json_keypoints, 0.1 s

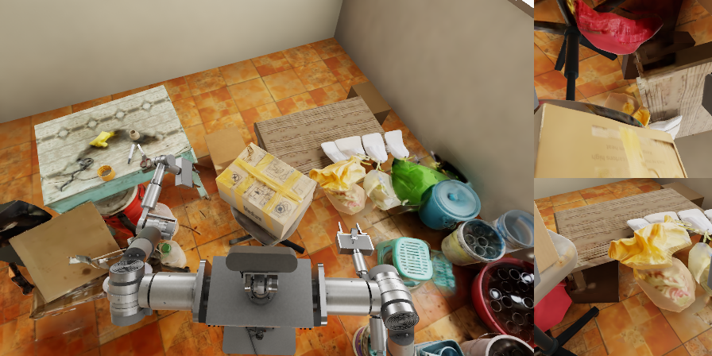R 361 -413 151, 92 0 -40, -1 -100 -4, 80. L 644 379 46, 19 -45 -88, 98 13 14, 79. Camera -92 -6 1440, 48 0 -88, 3 -100 2
{"right": {"points": [251.6, -413.7, 199.8, 362.1, -363.5, 153.4, 360.7, -463.4, 149.6]}, "left": {"points": [621.9, 432.6, 150.9, 693.0, 385.4, 52.9, 595.4, 372.6, 38.8]}}

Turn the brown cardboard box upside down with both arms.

{"right": {"points": [251.7, -413.7, 200.1, 362.2, -363.5, 153.4, 360.6, -463.5, 149.6]}, "left": {"points": [603.0, 384.2, 153.9, 663.5, 312.8, 63.8, 564.3, 304.8, 58.6]}}
